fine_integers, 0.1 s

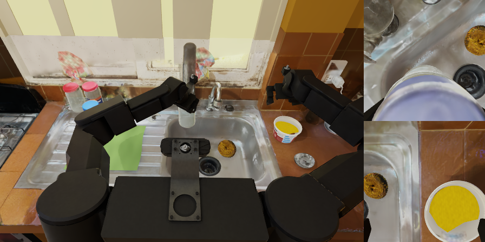R 532 -386 337, 38 -2 -92, -2 -100 1, 99. L 559 -10 284, 38 -28 -88, -61 -79 -1, 70. Camera -185 6 907, 72 1 -69, 1 -100 1
53230,-38638,33748,30662,-273,6076,9908,55908,-1015,28390,27530,-9371,6976,6992

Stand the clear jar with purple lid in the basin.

53244,-38625,33763,30660,-272,6078,10000,55481,-3169,24254,27563,-9610,6440,5760
